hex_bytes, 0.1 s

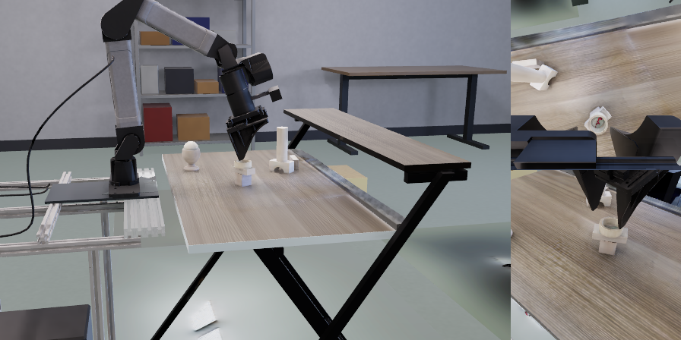R -37 301 1427, 34 94 0, 0 -1 -100, 64. Camera 382, 0 24 97, 100 0 0

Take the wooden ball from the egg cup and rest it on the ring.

7AC7787A281B7B777721B
